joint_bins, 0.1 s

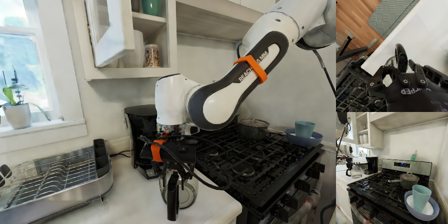R joints 23 22 30 -113 -14 132 105, 376 476 121, 0 0 -100, 70 72 0, 56. Camera 50 669 453, 85 -48 -22, -50 -87 -4

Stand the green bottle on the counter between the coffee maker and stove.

128 128 128 128 128 128 128 163
